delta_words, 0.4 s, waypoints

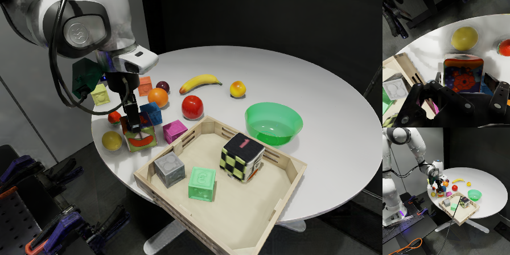R -169 380 458, -1 100 -1, -37 0 93, 88. Camera 461, -2 66 75, 100 2 0

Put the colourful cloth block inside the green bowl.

R right 1 down 20 away 2 tipaway 0 open 1
